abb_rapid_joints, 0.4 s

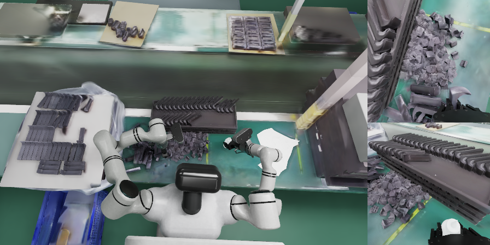R joints 11 115 -71 -102 -133 -87 137, 385 -204 71, 48 42 -77, 65 -76 0, 38. L joints -56 -87 119 103 111 101 -179, 293 140 103, 5 -2 -100, -96 -29 -4, 12. Camera -108 30 1233, 46 2 -89, 6 -100 1
T_ROB_R: MoveAbsJ [10.9,114.6,-70.9,-101.8,-132.9,-86.7,136.9], vmax, fine, tool0;
T_ROB_R: g_MoveTo 37.8;
T_ROB_L: MoveAbsJ [-55.8,-86.7,118.9,103.4,110.9,101.1,-178.7], vmax, fine, tool0;
T_ROB_L: g_MoveTo 11.7;

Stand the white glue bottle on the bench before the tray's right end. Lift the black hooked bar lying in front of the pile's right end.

T_ROB_R: MoveAbsJ [10.8,113.6,-75.6,-99.5,-132.9,-81.6,138.7], vmax, fine, tool0;
T_ROB_R: g_MoveTo 28.4;
T_ROB_L: MoveAbsJ [-48.7,-82.1,113.5,108.3,110.2,95.2,-172.8], vmax, fine, tool0;
T_ROB_L: g_MoveTo 0.0;
